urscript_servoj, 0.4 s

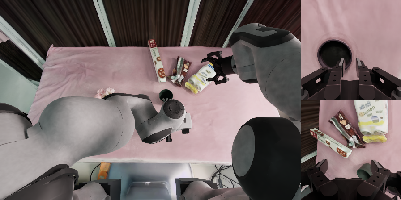R joints 17 6 -34 -131 60 129 -44, 556 -307 202, 34 54 -77, -76 -31 -57, 85. L joints -24 14 -24 -142 16 155 -19, 303 -115 53, 2 1 -100, -100 -2 -2, 23. Camera 119 -53 857, 40 2 -91, -2 -100 -3
servoj([0.2893, 0.1093, -0.5928, -2.2796, 1.0472, 2.2598, -0.7704]) # right
rq_move(1) # right
servoj([-0.4192, 0.2529, -0.4205, -2.4851, 0.2812, 2.7066, -0.3263]) # left
rq_move(187) # left

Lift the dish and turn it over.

rq_move(0) # right
servoj([-0.4269, 0.2991, -0.4081, -2.4657, 0.2994, 2.7283, -0.3176]) # left
